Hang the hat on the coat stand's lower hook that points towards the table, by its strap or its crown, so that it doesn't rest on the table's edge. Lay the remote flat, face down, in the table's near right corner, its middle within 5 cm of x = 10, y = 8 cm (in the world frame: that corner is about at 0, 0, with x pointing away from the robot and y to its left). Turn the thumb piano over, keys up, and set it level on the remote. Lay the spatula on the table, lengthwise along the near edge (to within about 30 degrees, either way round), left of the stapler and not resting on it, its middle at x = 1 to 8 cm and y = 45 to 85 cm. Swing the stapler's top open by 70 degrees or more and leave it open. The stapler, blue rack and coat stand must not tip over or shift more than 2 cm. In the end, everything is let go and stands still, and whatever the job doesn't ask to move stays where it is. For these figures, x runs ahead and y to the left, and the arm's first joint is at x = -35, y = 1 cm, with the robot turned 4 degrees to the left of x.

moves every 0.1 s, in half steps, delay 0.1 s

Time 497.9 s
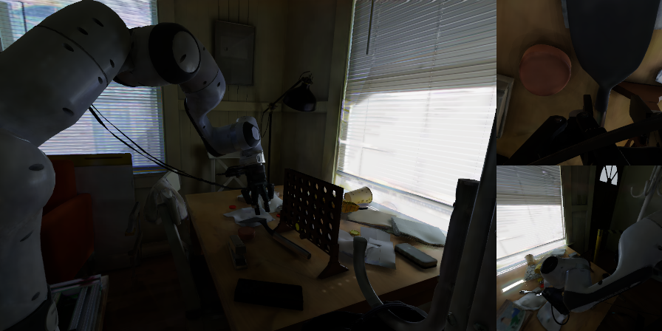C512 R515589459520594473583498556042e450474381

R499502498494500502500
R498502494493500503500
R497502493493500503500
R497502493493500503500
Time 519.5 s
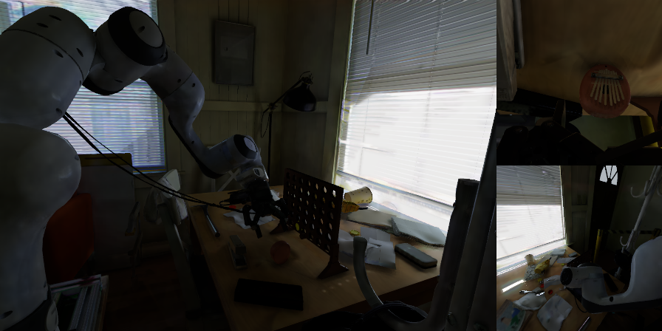C512 R521591417529575441591498542089e431472386

R501504497493498503500
R502504499494498502500
R503504501
hold
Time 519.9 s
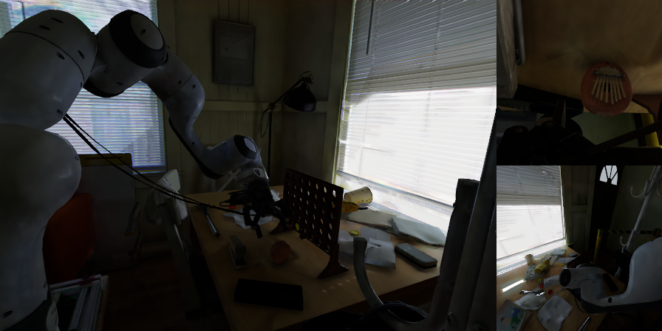C512 R522591416529573439591499542089e431473387

hold
hold
R496500500
R496500500
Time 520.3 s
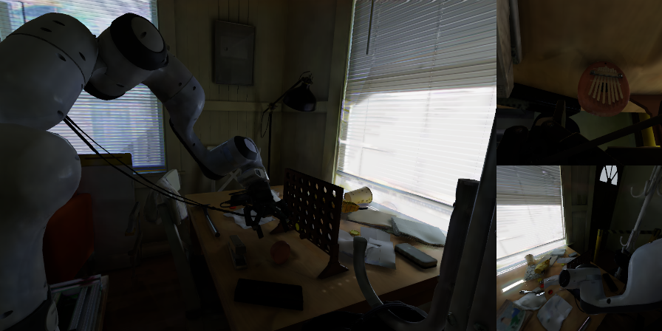C512 R522591417530573438590500543089e431474388

R494502500
R494502500
R498508494
R502514488
R508528477
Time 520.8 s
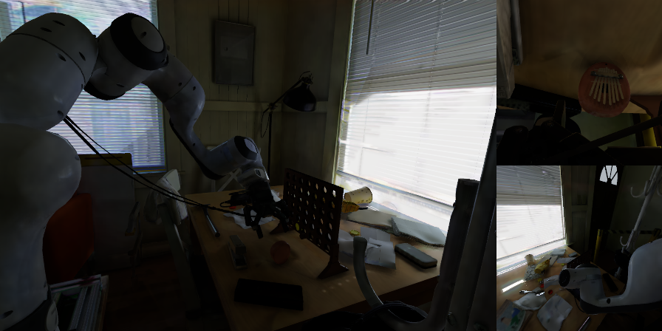C512 R522591417529573438590500543089e431474388

R515542466
R518548465
R520550469
R517540478505498502500
